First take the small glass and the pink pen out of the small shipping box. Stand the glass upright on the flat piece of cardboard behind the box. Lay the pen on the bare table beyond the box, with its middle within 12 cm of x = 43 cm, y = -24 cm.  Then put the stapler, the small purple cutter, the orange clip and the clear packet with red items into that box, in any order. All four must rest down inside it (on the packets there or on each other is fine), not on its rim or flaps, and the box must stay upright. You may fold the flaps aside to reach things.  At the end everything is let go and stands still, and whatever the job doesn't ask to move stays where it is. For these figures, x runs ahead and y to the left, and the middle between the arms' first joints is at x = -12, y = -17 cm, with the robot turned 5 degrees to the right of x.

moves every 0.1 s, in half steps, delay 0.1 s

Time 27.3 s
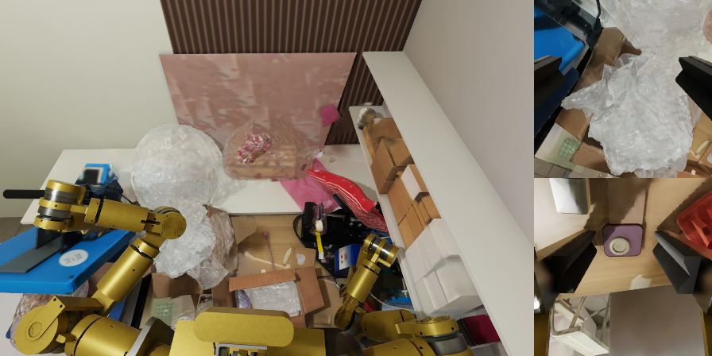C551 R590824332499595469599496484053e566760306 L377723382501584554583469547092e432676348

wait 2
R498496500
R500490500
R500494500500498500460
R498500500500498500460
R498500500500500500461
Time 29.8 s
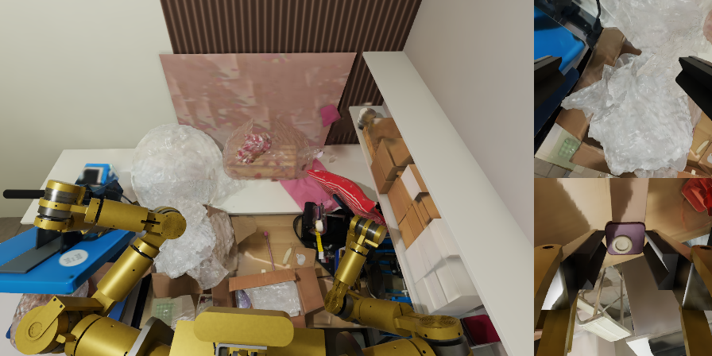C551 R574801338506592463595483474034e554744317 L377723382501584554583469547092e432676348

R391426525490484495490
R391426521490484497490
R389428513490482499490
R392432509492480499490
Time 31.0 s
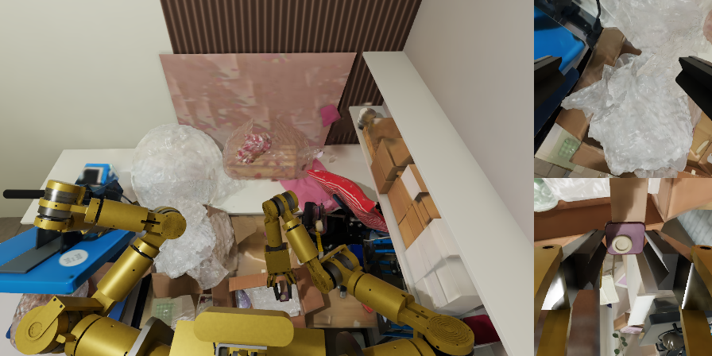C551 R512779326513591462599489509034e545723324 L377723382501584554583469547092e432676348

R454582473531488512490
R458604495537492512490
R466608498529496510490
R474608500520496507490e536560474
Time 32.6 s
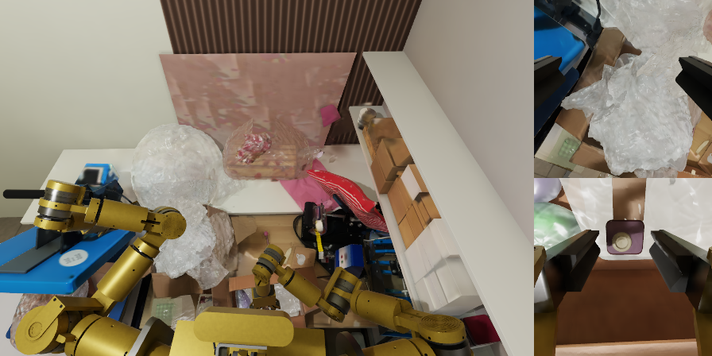C551 R498817325503600494599497514046e554745312 L377723382501584554583469547092e432676348

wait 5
R506472502
R512444503500498500500
R515416521502498500494
R518396535502498500494
R519392547502500502500
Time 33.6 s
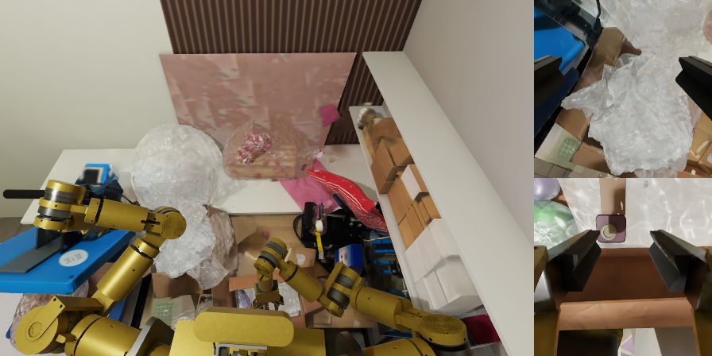C551 R503798328505600494599496515040e553738319 L377723382501584554583469547092e432676348

R521394553e504436564
R521408549500502502500e510436563
R525418548
R514454527
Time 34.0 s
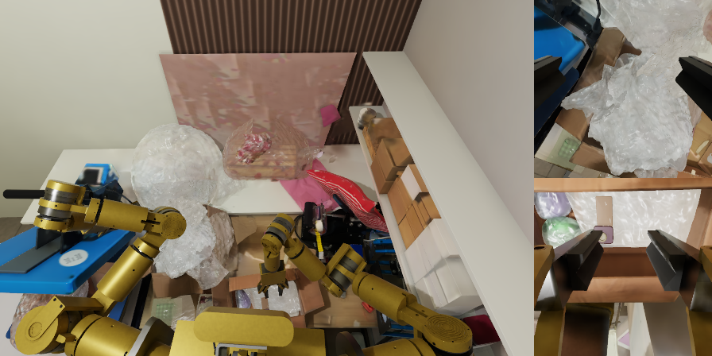C551 R507781336504600493599497515040e553730327 L377723382501584554583469547092e432676348

R501488510
hold
hold
R500500504e500500500
R501498516502502502500e500502500
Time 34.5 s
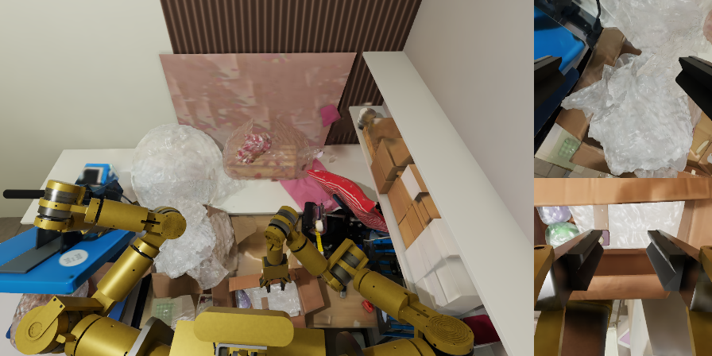C551 R507779337503600494599498515040e553727329 L377723382501584554583469547092e432676348

R500496530502504504500e500504498
R503496542502504506500e500506498
R511494553502506506500e500508496
R522496563502510506500e500510496
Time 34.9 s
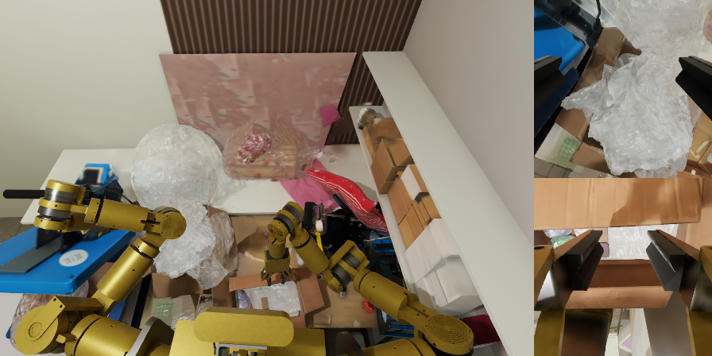C551 R509778347500600496599500512040e553728328 L377723382501584554583469547092e432676348

R534500566502512506500e502512496
R550506567500512502500e504512498
R566512562498514500500e502512498
R584518553496516498500e504514498
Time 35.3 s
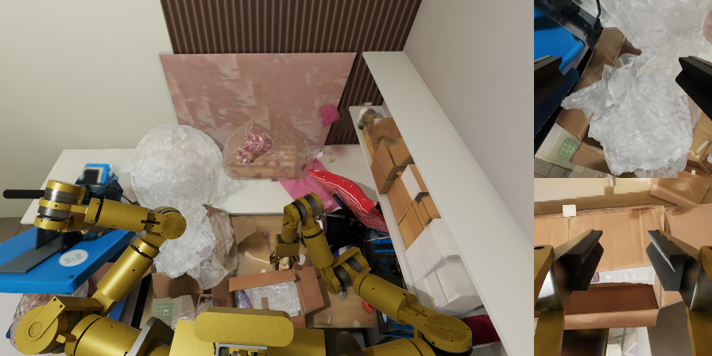C551 R520779362498600498600502504040e554730328 L377723382501584554583469547092e432676348

R599526538492518495500e506514498
R610532523488518493500e506514498
R615536505486518493500e506514498
R613538485482518493500e508514497
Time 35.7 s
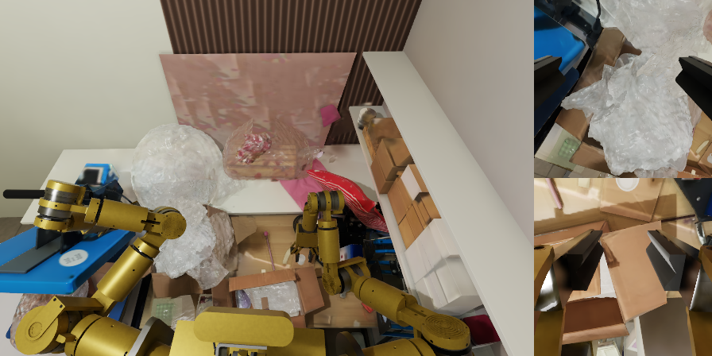C551 R544785368503599490600496492040e555732328 L377723382501584554583469547092e432676348

R610538467477516491500e508514499
R601534455478514493500e508512499
R589530448480512495500e508514497
R575524447480512495500e508512497
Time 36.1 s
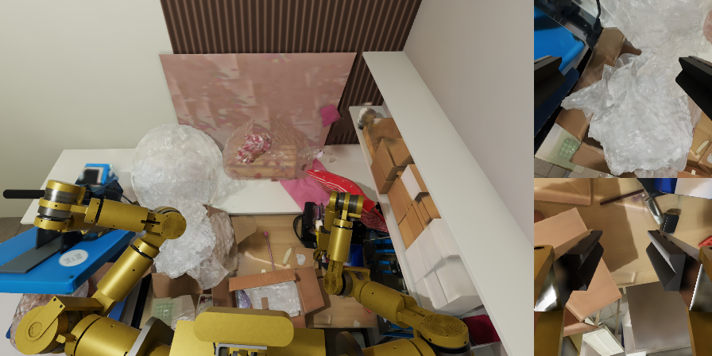C551 R566792359507596474598489484040e556735328 L377723382501584554583469547092e432676348

R557518450482510497500e506508500
R540512461488508499500e504506500
R523508477492504499500e502504500
R507504492e502502500
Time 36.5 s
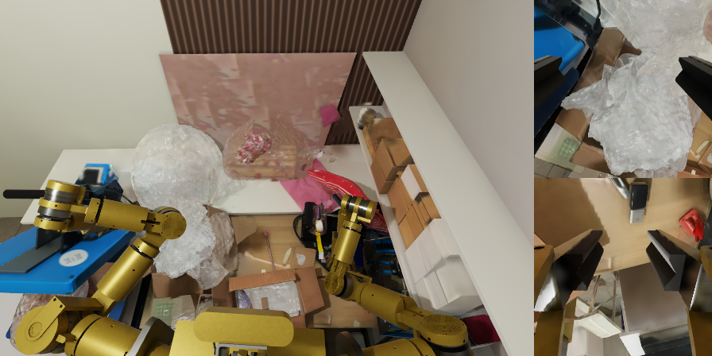C551 R575795351507593464597485480040e557736327 L377723382501584554583469547092e432676348

hold
hold
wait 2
R507518486506502504500
R514536473512502505500
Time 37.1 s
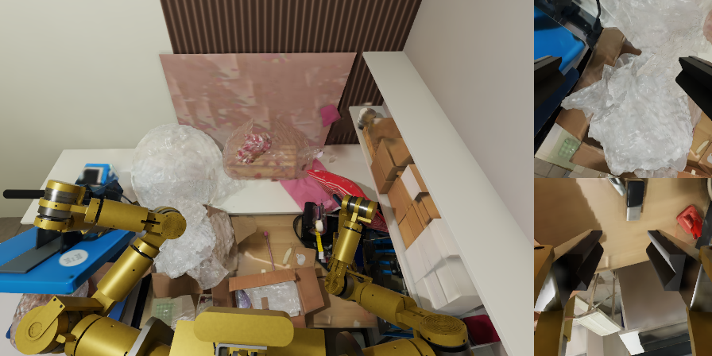C551 R577797349506594467597486479040e558741323 L377723382501584554583469547092e432676348

R520558463514502507500
R522572461517502509500
R522570469512500507500
R519562477508498505500
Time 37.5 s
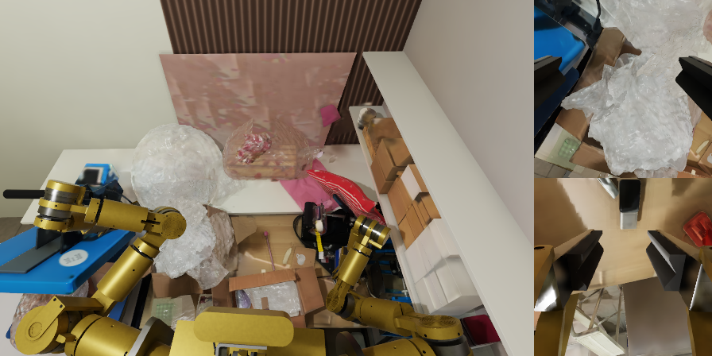C551 R581809344501597477597494478040e559750314 L377723382501584554583469547092e432676348

R511550485504500506500
R507542492502500506500
R504534496e523524480
R502530496500502502500e525524484
